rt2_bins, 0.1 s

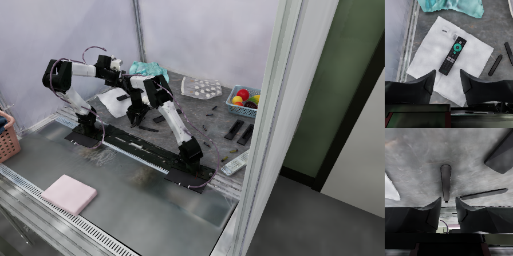R 166 129 19, -1 -1 -100, -11 -99 1, 37. L 326 344 114, 79 6 -62, 8 -100 0, 70. Camera -712 -644 902, 70 33 -64, 43 -90 0

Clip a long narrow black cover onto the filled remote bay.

0 128 128 127 128 128 128 146 128 128 128 128 128 128 55
